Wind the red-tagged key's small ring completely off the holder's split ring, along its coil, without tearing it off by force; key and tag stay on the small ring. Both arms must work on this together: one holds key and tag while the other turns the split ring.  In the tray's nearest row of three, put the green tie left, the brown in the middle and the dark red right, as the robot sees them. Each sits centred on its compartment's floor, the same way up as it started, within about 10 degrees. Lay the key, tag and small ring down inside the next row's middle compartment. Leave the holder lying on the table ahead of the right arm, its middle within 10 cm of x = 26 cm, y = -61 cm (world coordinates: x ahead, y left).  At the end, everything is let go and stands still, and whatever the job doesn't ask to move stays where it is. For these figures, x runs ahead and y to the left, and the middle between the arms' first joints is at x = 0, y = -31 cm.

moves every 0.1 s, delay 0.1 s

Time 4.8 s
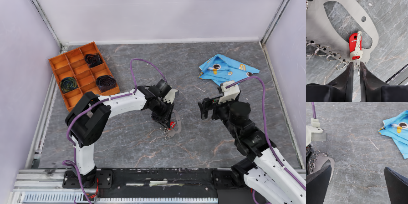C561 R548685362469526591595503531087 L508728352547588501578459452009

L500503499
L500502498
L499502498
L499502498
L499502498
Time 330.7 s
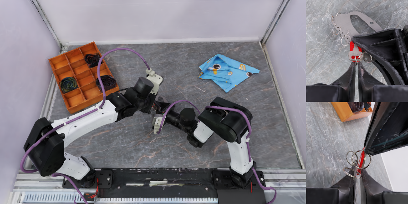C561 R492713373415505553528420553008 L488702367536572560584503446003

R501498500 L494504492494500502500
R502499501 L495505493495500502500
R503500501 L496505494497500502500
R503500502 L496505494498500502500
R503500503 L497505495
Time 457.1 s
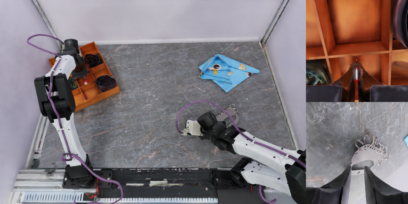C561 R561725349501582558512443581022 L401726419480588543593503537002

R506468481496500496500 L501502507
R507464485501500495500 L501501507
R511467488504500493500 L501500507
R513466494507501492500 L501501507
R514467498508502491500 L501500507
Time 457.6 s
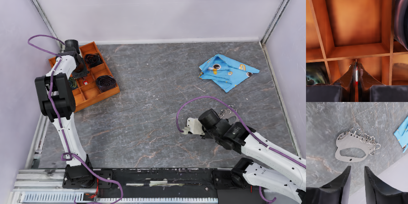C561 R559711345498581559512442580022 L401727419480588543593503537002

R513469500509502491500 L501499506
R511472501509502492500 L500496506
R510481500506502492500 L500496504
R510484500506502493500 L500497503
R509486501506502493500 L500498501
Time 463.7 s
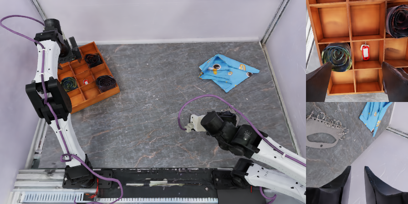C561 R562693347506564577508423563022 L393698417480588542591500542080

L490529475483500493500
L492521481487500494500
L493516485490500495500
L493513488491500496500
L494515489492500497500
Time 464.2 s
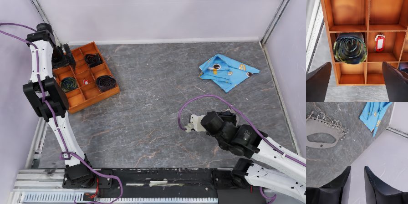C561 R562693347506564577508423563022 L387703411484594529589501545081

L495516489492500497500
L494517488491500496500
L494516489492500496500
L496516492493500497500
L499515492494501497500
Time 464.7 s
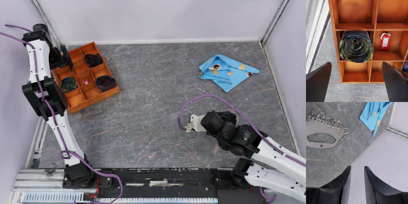C561 R562693347505564577508423563022 L384703409485596525589501546081

L502513494495501498500
L502513496495501498500
L502513496496501498500
L501513496496501498500
L501512497496501498500
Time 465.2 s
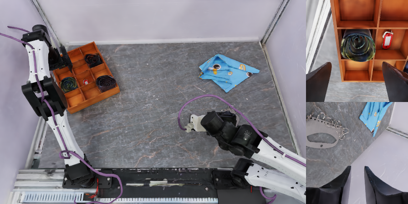C561 R562693347505564577508423563022 L384704408486596524589501546081

L501511497496501498500
L501508497497500499500
L500502498
L499496500
L499495500
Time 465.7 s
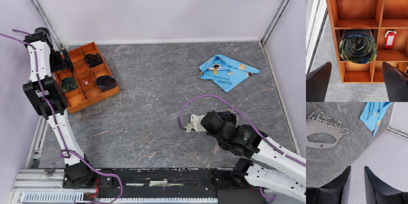C561 R562693347505564577508423563022 L385708407488597519589502545081

L499495500
L499496500
L499496500
L500496500
L500496500
L500496500
L500496500
L500496500
L500496500
L500496500
L500497501
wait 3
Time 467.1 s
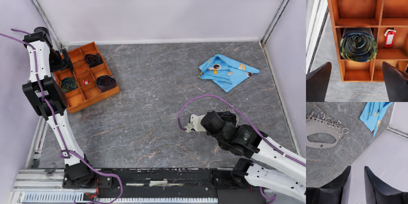C561 R562693347505564577508423563022 L385707407488597520589502546081

hold
L500509501
L500517501
L500516500
L500514502
L499511505
L499511504
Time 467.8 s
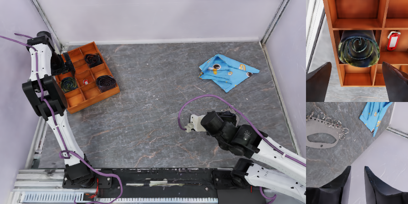C561 R562693347505564577508423563022 L385713406489598518589502545081

L499507504
L499506504
L499505504
L500507502
L500508501
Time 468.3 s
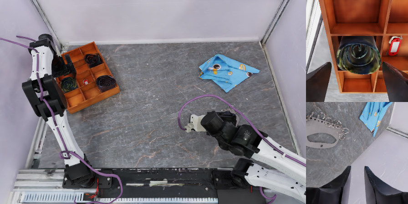C561 R562693347505564577508423563022 L385716406488597519589502546081

L500508501
L500505502
L500502502
L499499502
hold
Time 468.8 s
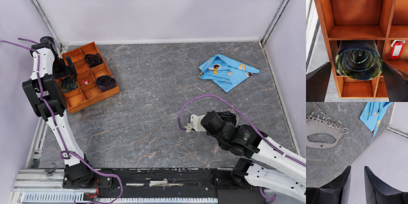C561 R562693347505564577508423563022 L385719406488597520589502546081

hold
hold
hold
hold
L500500500500501500492
L500500500500501500492
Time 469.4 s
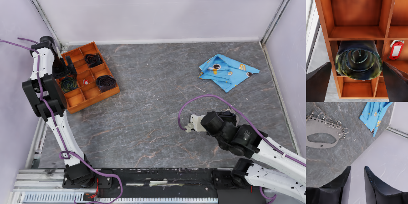C561 R562693347505564577508423563022 L385719407488597520589502546080

L500500500500500500484
L500500500500500500484
L500500500500500500484
L500501500500500500491
L500503499
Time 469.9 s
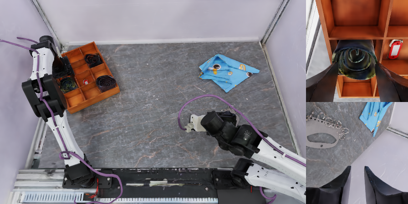C561 R562693347505564577508423563022 L385718407488597521589501545057

L500503499
L500503499
L500502499
L500502499
L500502499
L500502499
L500502499
L500502499
L500502499
L500502499
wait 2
L500501499499500500528
L500501499499500500528
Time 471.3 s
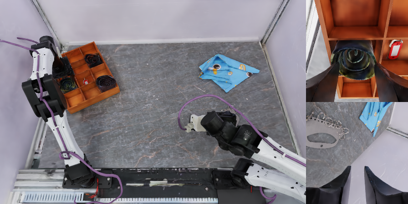C561 R562693347505564577508423563022 L385719407488597521589501545059

L500501499499500500520
hold
hold
hold
hold
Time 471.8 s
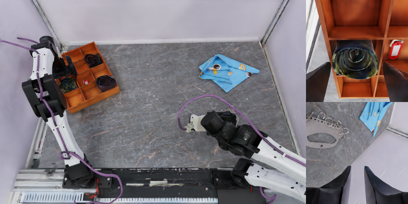C561 R562693347505564577508423563022 L385719407488597521589501545083

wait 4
L500502502
L500504502
L499506502
L500507502
L500507502
L500507502
L499507502
L500507502
L500507501
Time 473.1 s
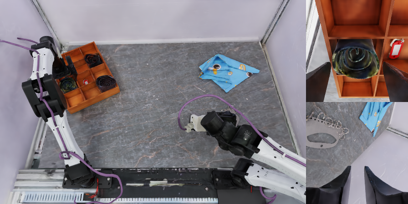C561 R562693347505564577508423563022 L385719406488597521589501545083

L500506501
L500503501
hold
hold
hold
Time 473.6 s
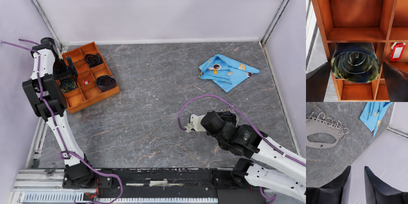C561 R562693347505564577508423563022 L385721406488597520589501545083

hold
L500499500501500500492
L500499500501500500492
L500499500500500500484
L500499499500500500484
L499499499500500500484
L500499499500500500489
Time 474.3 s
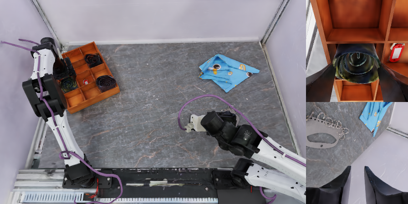C561 R562693347505564577508423563022 L385721407488597521589501545065

L500498499500500500492
L500498499500500500492
L500498499500500500492
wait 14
L500488499
L500477499
L500466500
L499457503
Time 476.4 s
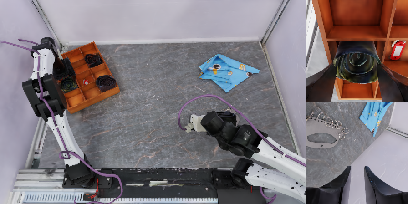C561 R562693347505564577508423563022 L385719406489597519589501545063

L500459501
L502465496
L510481481
L515491471
L518497466
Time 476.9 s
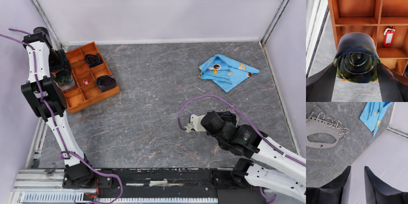C561 R562693347505564577508423563022 L386707404488597520589501545063

L512490484503500501490
L508487497508500502490
L507492501508500502490
L510498495505500501490
L509497497505500501490
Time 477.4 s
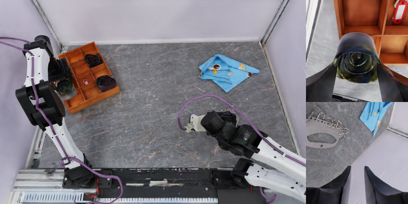C561 R562693347505564577508423563022 L390706391490598516589502545063

L508495502506500502490
L508495504506500502490
L508495504505500501490
L509495504505500501490
L509496503504500501490
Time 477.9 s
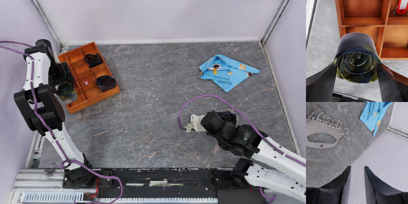C561 R562693347505564577508423563022 L392706387489598517589502545063

L508496504504500501490
L507496507505500501490
L505496510505500501490
L504496510504500501490
L504496511504500501490
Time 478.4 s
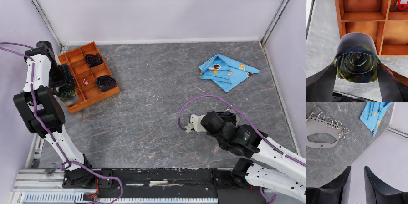C561 R562693347505564577508423563022 L393706385489598517589502545063

L504496511504500501490
L503496510504500501490
L502496508503500501490
L500496505
L499497503
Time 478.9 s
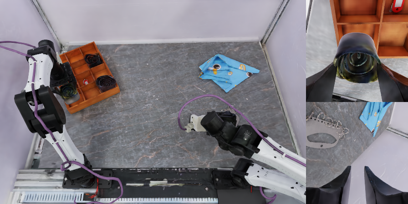C561 R562693347505564577508423563022 L394706387489597519589502545063

L498497503
L499497502
L499497502
hold
hold
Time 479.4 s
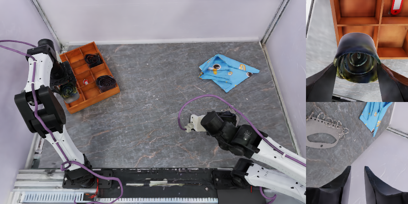C561 R562693347505564577508423563022 L394705388488597521589502545063

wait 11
L500504499
L501507499
L501510500
L501511500
L501514500
L501517499
L501519498
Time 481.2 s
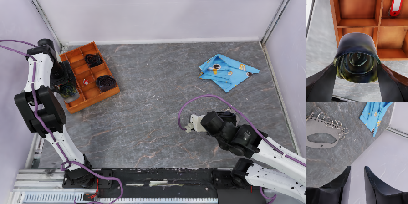C561 R562693347505564577508423563022 L394705389488597521589501545063

L501518499
L501518500
L501518500
L501519499
L501518499
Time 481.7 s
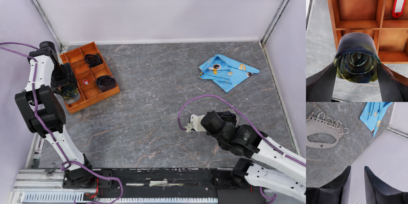C561 R562693347505564577508423563022 L394709388488597521589501545063

L501518499
L501518500
L501520499
L501519499
L501519499
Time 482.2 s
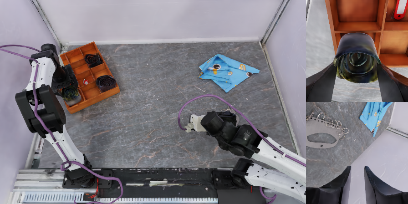C561 R562693347505564577508423563022 L394712388488597521589501545063

L501520499
L501521498
L501521498
L501521498
L501522498
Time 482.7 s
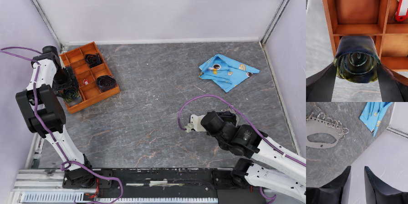C561 R562693347505564577508423563022 L394714388487597522589501545063

L501523498
L501523498
L501520498
L501518498
L501517498
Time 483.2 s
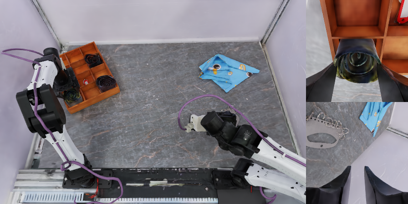C561 R562693347505564577508423563022 L394717389487597522589501545063

L501517498
L501516497
L501516497
L501515498
L501511499
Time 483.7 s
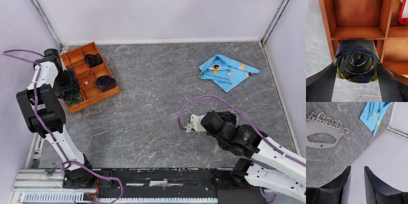C561 R562693347505564577508423563022 L394718388487597522589501545063

L501506499
L501501499
hold
hold
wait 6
L500499499500499500514
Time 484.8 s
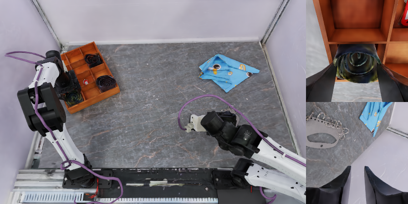C561 R562693347505564577508423563022 L394721388488597521589502545063

L500499499500499500506
hold
hold
hold
hold
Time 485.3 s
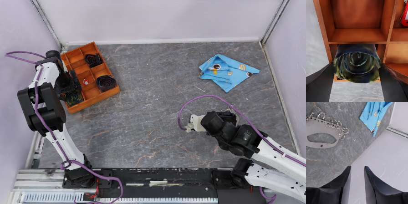C561 R562693347505564577508423563022 L394721388488597521589502545069

hold
L500498499500500500505
L500497499500500500505
L500496499500500500507
L500494499
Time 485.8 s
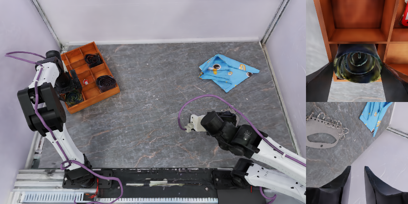C561 R562693347505564577508423563022 L394721388488597520589502546074

L500494500
L500494501
L500494502
L499494503
L499494503
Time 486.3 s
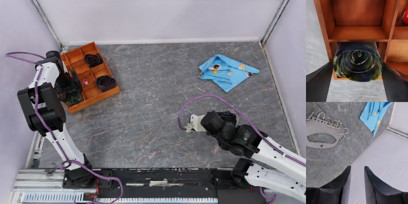C561 R562693347505564577508423563022 L394721387488597519589502546076

L499494503
L499494503
L499494504
L499495504
L499496503
L499497502
L500499501
hold
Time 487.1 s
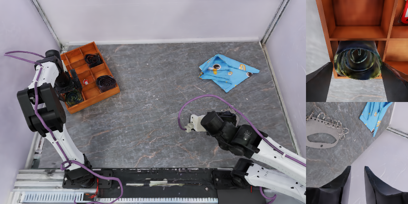C561 R562693347505564577508423563022 L394720388488597520589502546076

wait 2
L500485501
L500470501
L503461502500501500495
L507460500499501499495
L512474496497508499500
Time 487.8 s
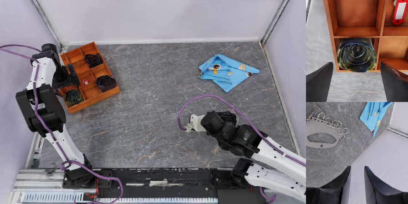C561 R562693347505564577508423563022 L393710391487596524589501546074

L516487494495516499500
L519499494494522499500
L519501498495526499500
L520502503497529499500
L521503506498530498500
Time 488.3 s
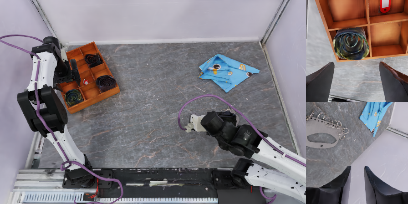C561 R562693347505564577508423563022 L398704391490597524595503531072

L522506506497530498500
L523508507497530498500
L523509507497531498500
L523512507496531498500
L522515507495531498500
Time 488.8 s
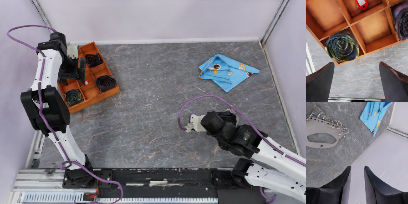C561 R562693347505564577508423563022 L405701394497596527600504499072

L522517507494531498500
L523518507494531498500
L524517506494531498500
L524516506495531498500
L524516506495531498500
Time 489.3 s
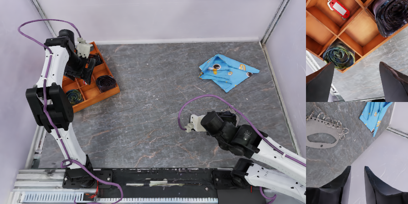C561 R562693347505564577508423563022 L412701398504596526594505467072

L523517506494531498500
L523518506494531498500
L524518505494531498500
L524518504494531498500
L525517504494531497500
